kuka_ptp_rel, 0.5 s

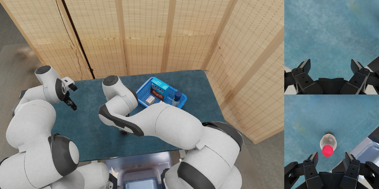R joints 23 -13 21 -134 5 120 39, 335 76 287, -1 -1 -100, -69 -72 2, 58. L joints 12 -14 6 -137 2 123 15, 437 392 277, 0 0 -100, -68 -73 0, 85. Camera -97 -27 1148, 55 -3 -83, -7 -100 -1

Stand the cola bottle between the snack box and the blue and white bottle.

R: PTP_REL {A1 0.77, A2 0.13, A3 -0.71, A4 0.00, A5 -0.19, A6 0.17, A7 0.24}
R: GRIP(57.8)
